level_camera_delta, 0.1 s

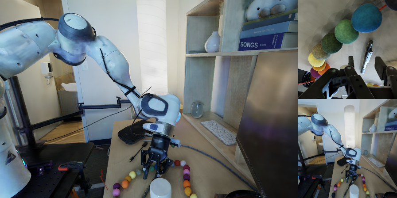R -9 449 445, -33 78 -53, 86 1 -51, 39. Camera 456, -1 28 96, 100 3 0

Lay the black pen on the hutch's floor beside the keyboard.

R503514492500497498501
